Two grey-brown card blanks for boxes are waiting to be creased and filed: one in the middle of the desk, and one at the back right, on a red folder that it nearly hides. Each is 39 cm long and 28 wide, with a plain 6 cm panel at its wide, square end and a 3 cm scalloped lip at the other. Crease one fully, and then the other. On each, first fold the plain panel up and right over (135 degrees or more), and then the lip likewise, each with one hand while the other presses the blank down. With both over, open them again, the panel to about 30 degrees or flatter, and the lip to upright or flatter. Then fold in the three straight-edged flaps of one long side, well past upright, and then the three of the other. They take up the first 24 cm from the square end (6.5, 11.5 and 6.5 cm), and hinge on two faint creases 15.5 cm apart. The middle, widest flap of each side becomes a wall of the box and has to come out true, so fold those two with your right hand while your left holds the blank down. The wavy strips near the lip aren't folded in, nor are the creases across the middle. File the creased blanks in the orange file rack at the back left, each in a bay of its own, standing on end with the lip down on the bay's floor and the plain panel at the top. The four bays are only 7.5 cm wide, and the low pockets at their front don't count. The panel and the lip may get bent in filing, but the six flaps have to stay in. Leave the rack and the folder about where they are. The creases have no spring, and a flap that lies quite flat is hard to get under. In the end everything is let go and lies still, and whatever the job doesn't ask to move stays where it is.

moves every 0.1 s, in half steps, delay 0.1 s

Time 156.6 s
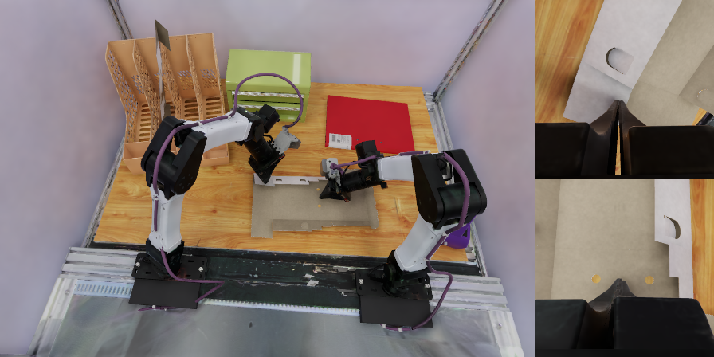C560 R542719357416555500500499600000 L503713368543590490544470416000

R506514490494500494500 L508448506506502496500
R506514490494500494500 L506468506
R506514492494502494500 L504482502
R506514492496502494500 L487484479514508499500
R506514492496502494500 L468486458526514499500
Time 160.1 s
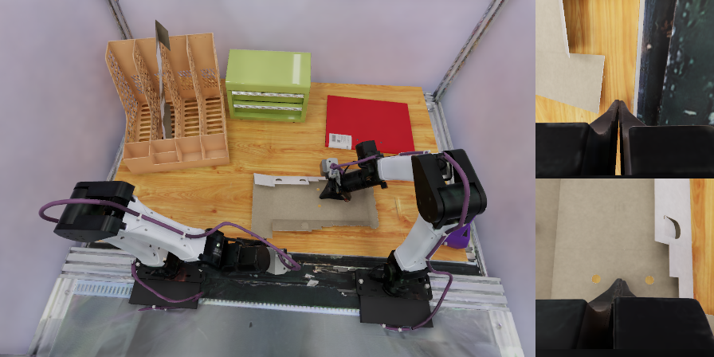C560 R542719357416555500500499600000 L496719317552574542499550413000

R506514492494500494500 L504500510508500498500
R506514492494502494500 L504502510508500500500
R506514492496502494500 L502502508506500500500
R506514492496500494500 L502502506
R506514492496502494500
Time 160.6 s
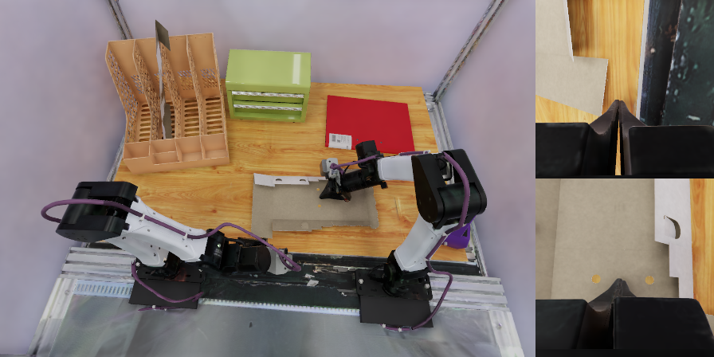C560 R542719357416555500500499600000 L497719318552573544500552414000

R506514492494502494500
R506514492494502494500
R506514490494502494500
R506514492494502494500
R506514492494502494500
R506514492494502494500 L494504502
R506514492494502494500 L490506504
R506514492494502494500 L486508507
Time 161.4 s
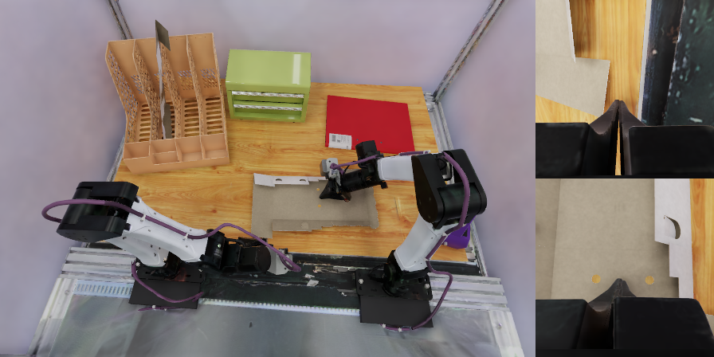C560 R542719357416555500500499600000 L497719319552573545500553415000

R506514492494502494500 L490506504
R506514492494502494500 L497500516
R506514492494502494500 L503496528
R506514492494502494500 L523476529498500494500
R506514492494502494500 L543456518498504494500
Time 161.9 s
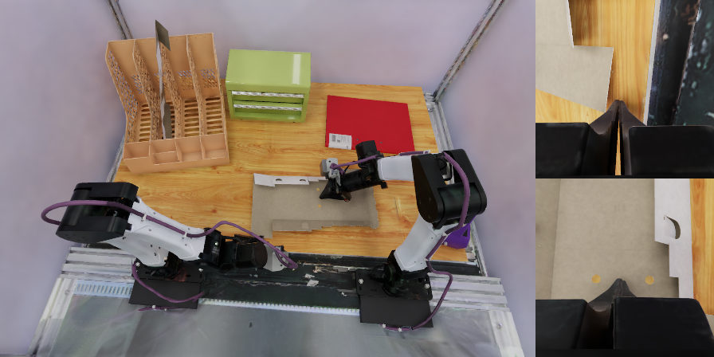C560 R542719357416555500500499600000 L494721323550573547500554416000

R506514492494502494500 L551442522496506494500
R506514492496502494500 L556430531496506492500
R506514492494502494500 L539438554496504496500
R506514492494502494500 L525446565496508500500
R508514490494502494500 L521456557494510500500
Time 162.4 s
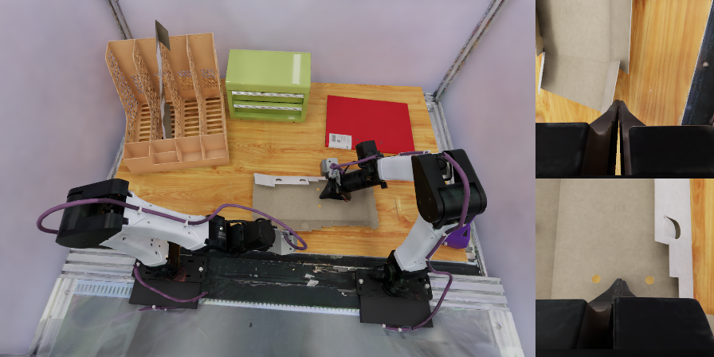C560 R542719357416555500500499600000 L500713331550571549504554416000

R506514490494502494500 L522466531494512498500
R506514492494502494500 L522474505496514498500
R506514490494500494500 L522480491496512496500
R506514492494502494500 L520480491496510496500
R506514492494502494500 L525484519496508494500
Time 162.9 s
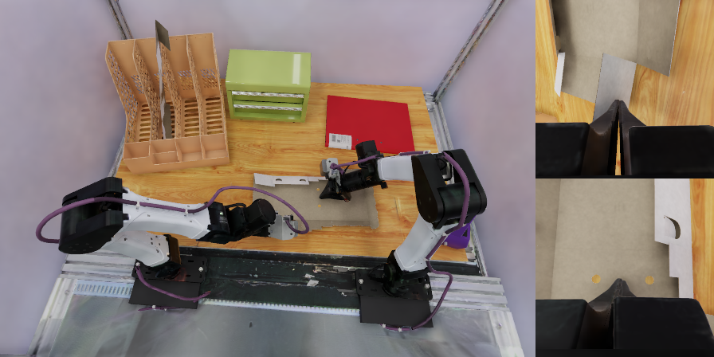C560 R542719357416555500500499600000 L500711338549573548501554416000

R506514492496502494500 L530488545496506494500
R506514492496500494500 L533494558496504494500
R506514492496502494500 L537500558498504494500
R506514492494502494500 L540498540500508492500
R506514492494502494500 L544490530501510488500
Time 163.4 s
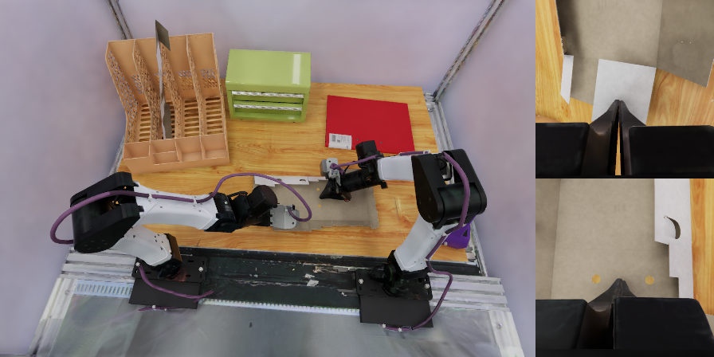C560 R542719357416555500500499600000 L500713346547575546500552415000

R506514490494502494500 L539484520501508486500
R506514492494502494500 L535482514501506488500
R516486495494502494500 L530480509499504488500
R524458499494502494500 L528482507500504490500
R532430504496500494500 L524484507500502490500
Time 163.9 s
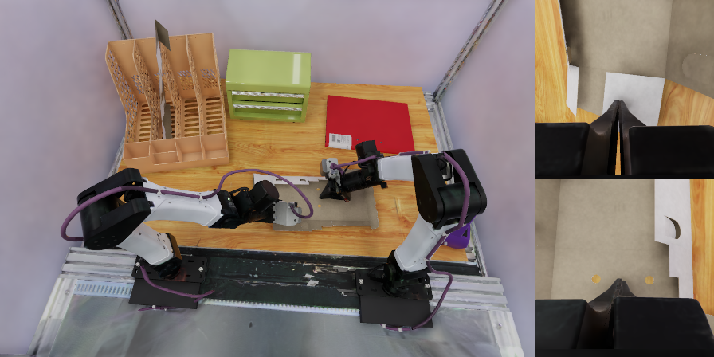C560 R542719357417555500500500600000 L503713348549575545499553415000

R528434507 L522454507500502490500
R513436511 L520426505500502492500
R496448510508498506500 L512424501
R492456510508498506500 L506454508486502493500
R491456518510498508500 L503498512470504493500
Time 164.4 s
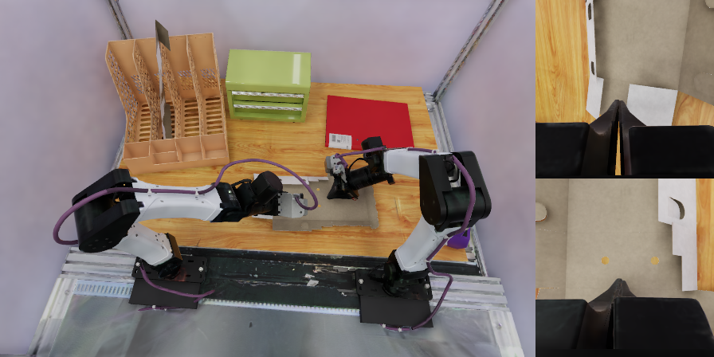C560 R547716356420560497501507600000 L508703350555570546502554416000

R489428515520500505500 L501530514460506496500
R488410505528500501500 L508536506458508494500
R487400489532502498500 L516532495460512492500
R484430457528504495500 L520524493461512488500
R480470425520506491500 L520522495461512486500
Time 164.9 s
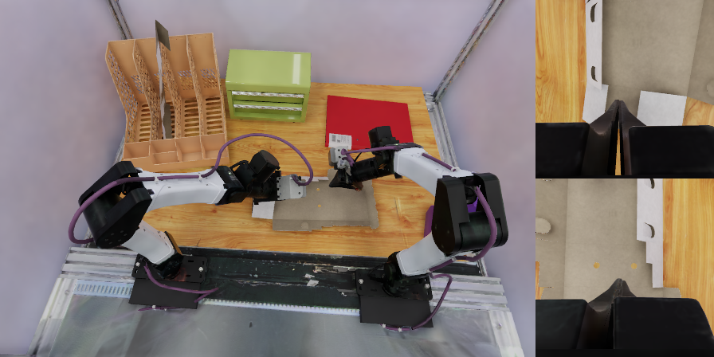C560 R546700358420559508501487599000 L509706356558575533505537407000

R479506401513508489500 L518524495461512486500
R487516435508510492500 L513518487469510489500
R482512451514512491500 L513518485469510489500
R476516455518514491500 L513518485469510487500
R467522436521512489500 L514522491465508488500
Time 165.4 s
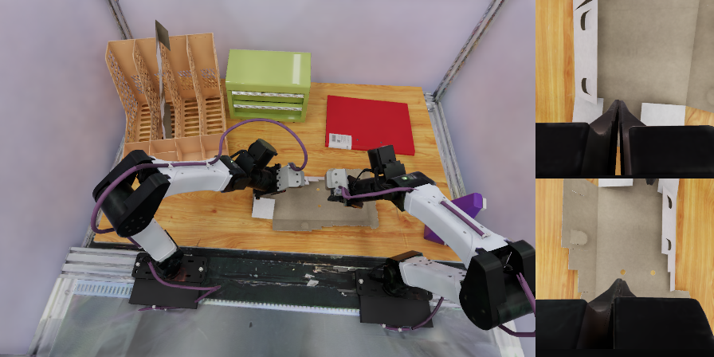C560 R543696342423562516499474597000 L511710358564575518504521402000

R476514455518512493500 L508520492469506489500
R472510469520518495500 L509518486473508489500
R467514474520524495500 L509518482475508489500
R454524452522520491500 L511522483475508489500
R467514472520522497500 L509516488480506491500
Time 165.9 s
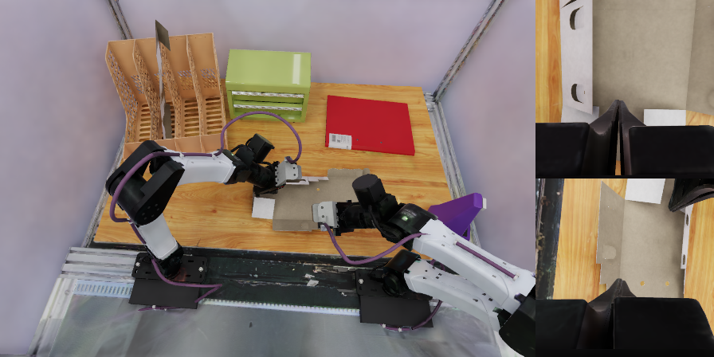C560 R535698327426564522493461592000 L511715359567574507503507400000

R476526497524530499500 L509512490486504493500
R480548509528534501500 L511508489492504492500
R476566497530528497500 L511508489494504492500
R476546499524524503500 L509510490494504494500
R481526523526528509500 L505518488492502496500
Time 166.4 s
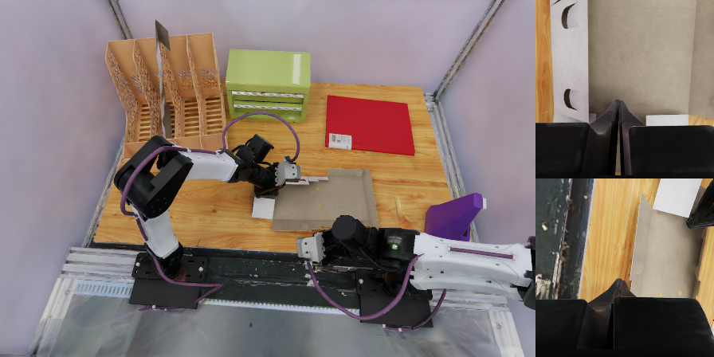C560 R531707317432567530488449585000 L512718359569572503502502400000

R484516533529528515500 L501524486492502496500
R485520525529522515500 L501528484492502496500
R487520517525516513500 L497528482492502498500
R489514517521514513500 L495528478490502498500
R487504517517514515500 L493524476490502500500
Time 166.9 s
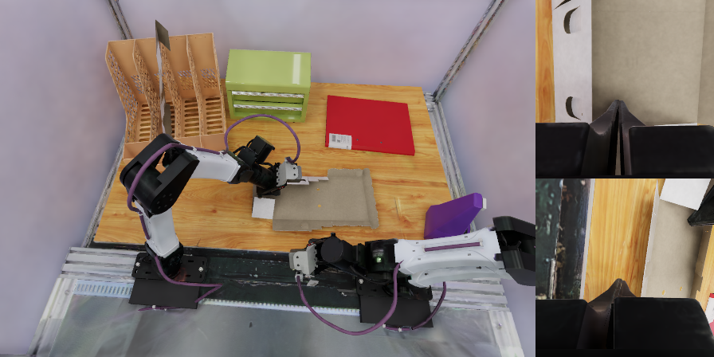C560 R530715319438565544491438578000 L514720360570571504501504400000

R485500515515512517500 L491522474490502500500
R487502511515510515500 L487522473488502503500
R492508510513510513500 L487522473488502503500
R494508508513510511500 L487522471488502503500
R494500508511510513500 L487522471488502503500
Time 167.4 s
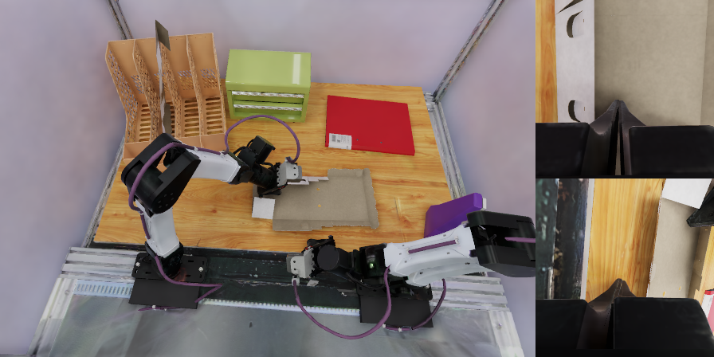C560 R530718320439561550492433574000 L514720361571570504501504400000

R494494508509508514500 L485522473488502505500
R496490508505508514500 L485522473488500507500
R498492508505508512500 L485522475488500507500
R500494506504508510500 L483522477488500509500
R500496506504508510500 L483522479488498509500
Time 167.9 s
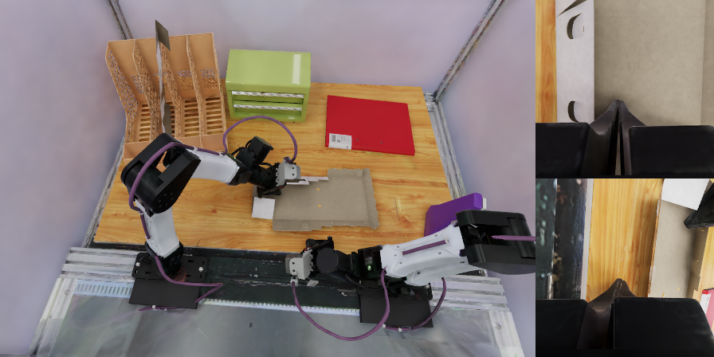C560 R529718320438559552494431572000 L514720361573568504501504400000

R500498504502506508500 L483520479489498511500
R498498502500504508500 L483520479489498511500
R496496502498502506500 L483520481490498508500
R496496500 L485518481490498508500
L485518481490498508500
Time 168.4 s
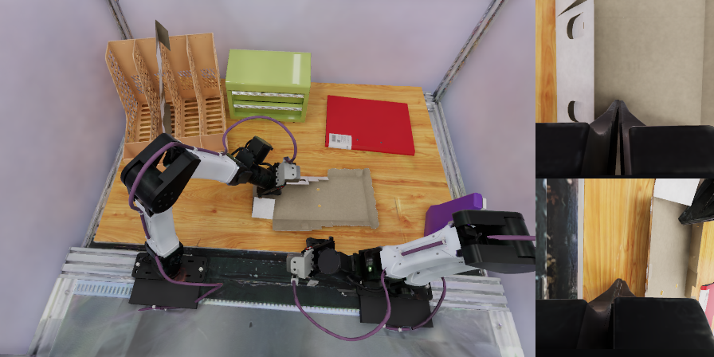C560 R529718321437556554498429571000 L514720361573568504501504400000

L485518481490498508500
L485518481490498508500
L485518481490498508500
L485518481490498508500
L485518481490498508500
L485518481490498508500
L485518481490498508500
L485518481490498508500
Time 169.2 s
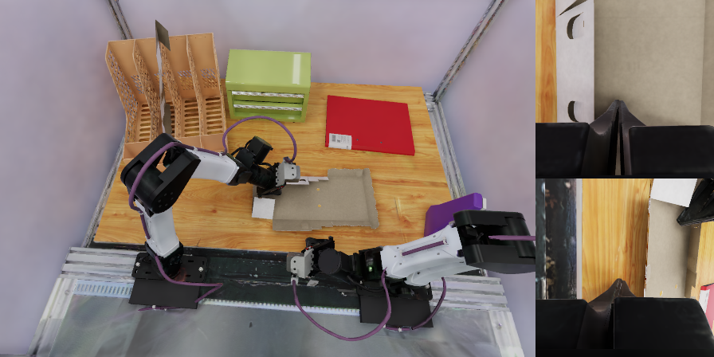C560 R529717321437555554499429571000 L514720361573568504501504400000

L485518481490498508500
L485518481490498508500
L485518481490498508500
L485518481490498508500
L485518481490498508500
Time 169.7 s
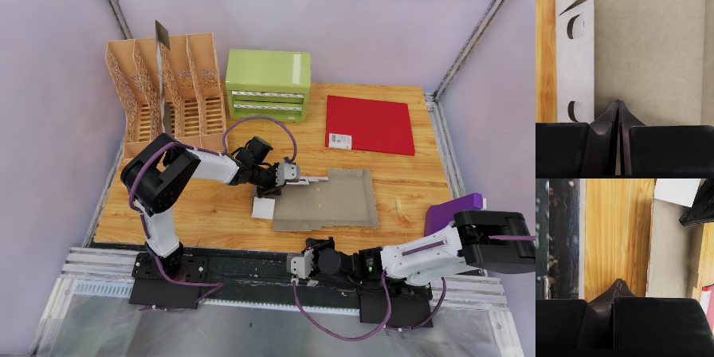C560 R529718321437556554498430571000 L514720361573568504501504400000

L485518481490498508500
R494504504 L485518481490498508500
R489508511502502502500 L485518481490498508500
R489504529 L485518481490498508500
R490496547 L485518481490498508500
R487486559502500508500 L485518481490498508500
R485488557502496506500 L485518481490498508500
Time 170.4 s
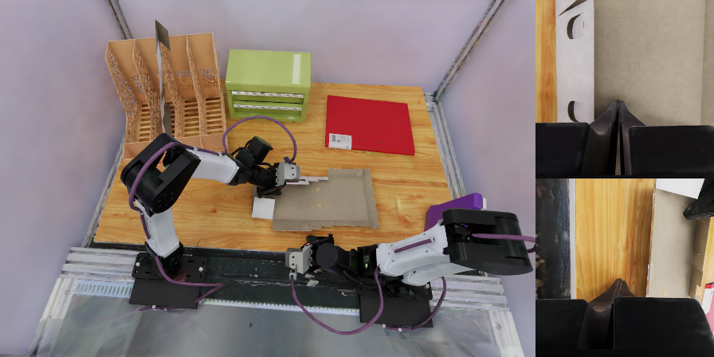C560 R530720325440558556500430572000 L514720361573568504501504400000

R478476551487490511500 L485518481490498508500
R470460550473484517500 L485518481490498508500
R465454554461482526500 L485518481490498508500
R462462548455476528500 L485518481491498510500
R472494533449472525500 L485518483491498510500
